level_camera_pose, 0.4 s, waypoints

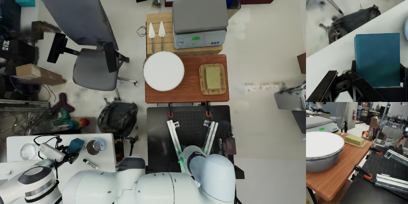R -577 735 -242, 10 96 25, 91 2 -42, 61. Camera 844, -8 99 8, 100 8 0
R356684190510596525591502458061

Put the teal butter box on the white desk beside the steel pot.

R355688190511597523591499459022
